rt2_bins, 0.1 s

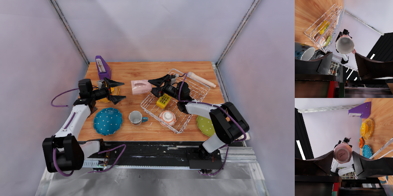R 339 12 237, 56 83 1, -5 5 -100, 69. L 294 170 247, 52 -82 -24, 44 2 90, 81. Camera -113 11 855, 51 3 -86, 2 -100 -2

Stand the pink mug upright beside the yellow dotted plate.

0 128 128 128 128 128 128 177 128 128 128 128 128 128 31
